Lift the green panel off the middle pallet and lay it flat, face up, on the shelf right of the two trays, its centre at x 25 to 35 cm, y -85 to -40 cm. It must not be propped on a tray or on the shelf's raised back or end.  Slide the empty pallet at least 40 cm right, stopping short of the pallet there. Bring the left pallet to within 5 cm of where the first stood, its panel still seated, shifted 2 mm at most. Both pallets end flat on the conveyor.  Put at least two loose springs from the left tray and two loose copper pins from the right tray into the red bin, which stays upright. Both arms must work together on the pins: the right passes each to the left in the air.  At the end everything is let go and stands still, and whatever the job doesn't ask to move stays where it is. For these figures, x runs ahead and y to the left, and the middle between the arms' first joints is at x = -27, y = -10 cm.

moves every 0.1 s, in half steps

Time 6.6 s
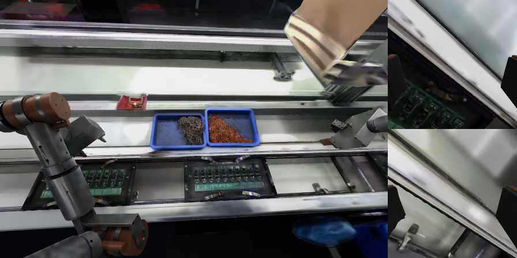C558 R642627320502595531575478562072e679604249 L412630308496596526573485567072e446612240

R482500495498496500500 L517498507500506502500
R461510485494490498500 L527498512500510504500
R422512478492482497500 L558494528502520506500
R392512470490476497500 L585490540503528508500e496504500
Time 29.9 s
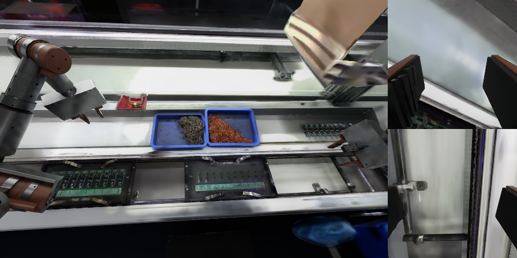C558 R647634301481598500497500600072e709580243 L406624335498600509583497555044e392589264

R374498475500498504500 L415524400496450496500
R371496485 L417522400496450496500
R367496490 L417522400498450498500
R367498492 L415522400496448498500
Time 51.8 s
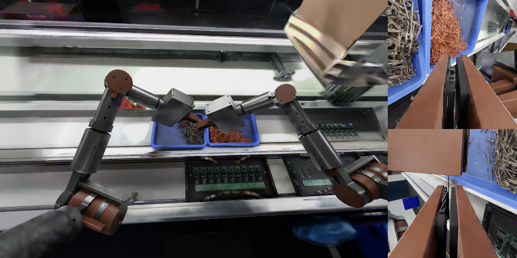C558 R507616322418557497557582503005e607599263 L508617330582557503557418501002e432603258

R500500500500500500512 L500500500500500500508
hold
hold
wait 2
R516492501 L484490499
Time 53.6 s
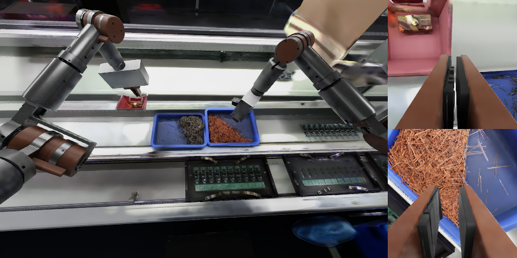C558 R550622337488599504559504581013e617570287 L442620367511598517599489502002e415571283

R577514539519434481500 L413564544504498532500
R575516537519434481500 L449588518501500518500
R571518535519436481500 L484600497
R550538528513460487500e534520496 L494592494
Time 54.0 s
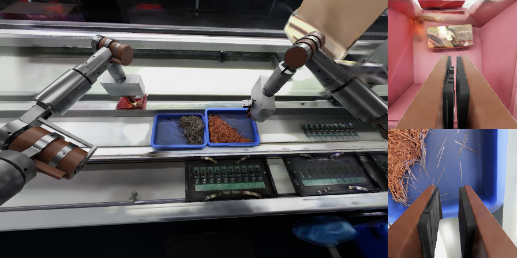C558 R565625345498599515514485598013e627569289 L433638371500598518600500503002e415571283

R530558522506482494500e515528489 L498580496
R513550509502492498500 L500556496
R504534502 L500536498
R502516500 L500520500
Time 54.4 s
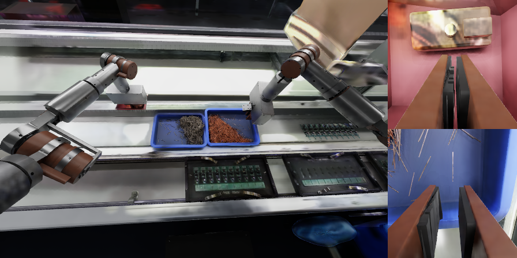C558 R567633348498598518508483598013e629573288 L432649371499598518600500503002e417573282

hold
hold
hold
hold
R498510504500498498495 L500500500500500500522
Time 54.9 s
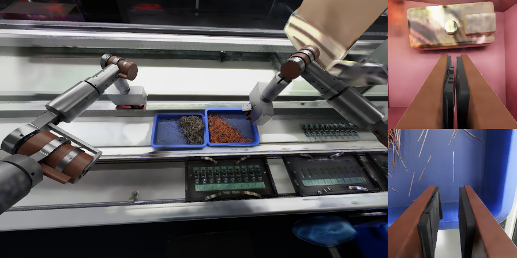C558 R568634348499598517507483598011e628573288 L432650370499598517600500503011e417574282

R497520508500498498495 L500500500500500500522
R496528506 L500478500500500500505
R498534506 L502456500
R500528504 L508418493
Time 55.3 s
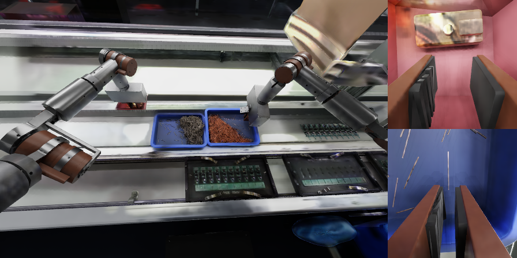C558 R567640350499598518507483598008e627574287 L433643370499599517600501502024e416573282

R500520502 L509388485
R498510500 L513396481
L516410477
L515440483
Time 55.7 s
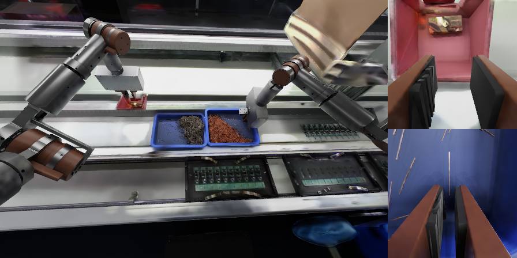C558 R567642350499598517507483598007e626575287 L436622365499598518600501502024e413572282

L507466491
L504484498
L502496500e510504499
Le508506497
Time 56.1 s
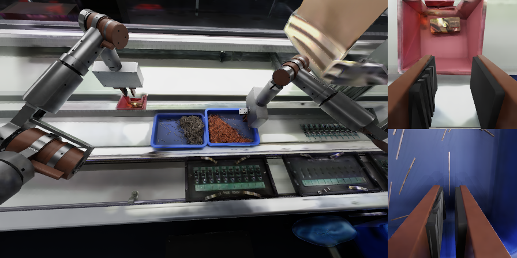C558 R567642350499598517507483598007e626575287 L436618365499598518600500503024e413572282

hold
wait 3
R502502500
R500502500
R500502502
